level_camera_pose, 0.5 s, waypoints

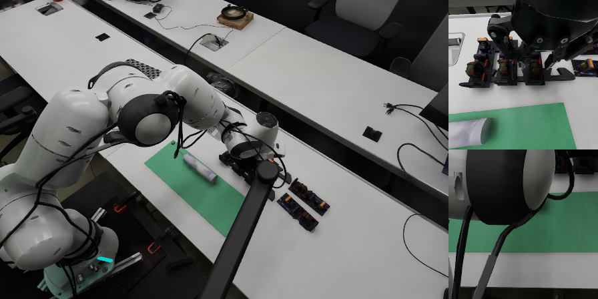R 133 925 520, -1 100 0, 68 1 -73, 56. Camera 977, 0 82 57, 100 0 0
R533731380499600500568501427056

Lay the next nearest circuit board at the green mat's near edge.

R536719377499600495576497435070
